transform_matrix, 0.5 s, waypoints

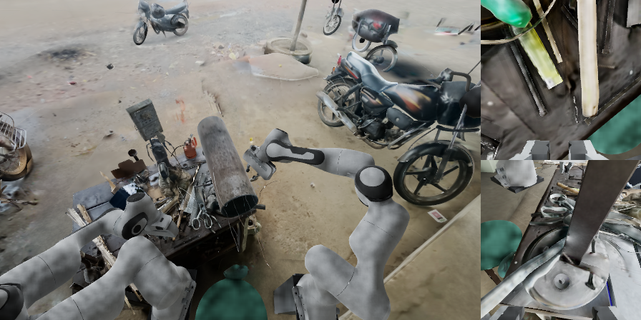R 516 -16 165, -43 50 -75, 76 64 0, 45. L 183 406 72, -26 -17 -95, -11 -97 21, 13. Camera -109 10 1072, 62 3 -78, 5 -100 0
right matrix: -0.484 0.765 -0.425 0.516 0.577 0.644 0.502 -0.016 0.658 -0.003 -0.753 0.165; gripper: 0.045
left matrix: 0.958 -0.113 -0.263 0.183 -0.163 -0.971 -0.174 0.406 -0.235 0.209 -0.949 0.072; gripper: 0.013

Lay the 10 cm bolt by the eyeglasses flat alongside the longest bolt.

right gripper: 0.046
left matrix: 0.890 0.451 -0.071 0.160 0.450 -0.893 -0.025 0.491 -0.074 -0.010 -0.997 0.065; gripper: 0.014
